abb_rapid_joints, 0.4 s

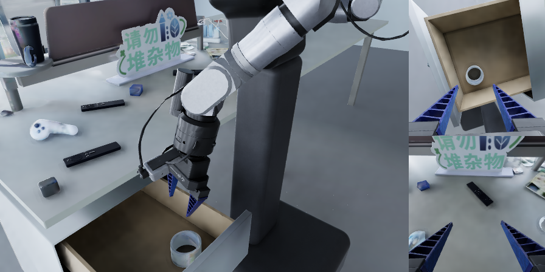R joints 47 -21 14 -144 -7 31 -87, 247 -214 378, 81 14 -57, 16 -99 -2, 103. L joints 68 20 9 -116 27 35 33, -96 431 230, 13 26 -96, 97 -25 6, 76. Camera -506 823 754, 55 -66 -51, -76 -65 0
T_ROB_R: MoveAbsJ [47.2,-21.1,14.0,-143.6,-7.2,31.5,-86.9], vmax, fine, tool0;
T_ROB_R: g_MoveTo 103.4;
T_ROB_L: MoveAbsJ [68.5,20.0,8.5,-115.6,27.4,34.5,32.9], vmax, fine, tool0;
T_ROB_L: g_MoveTo 75.6;

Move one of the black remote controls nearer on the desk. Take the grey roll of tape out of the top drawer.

T_ROB_L: MoveAbsJ [66.7,21.1,10.0,-116.9,27.0,37.7,32.0], vmax, fine, tool0;
T_ROB_L: g_MoveTo 75.0;
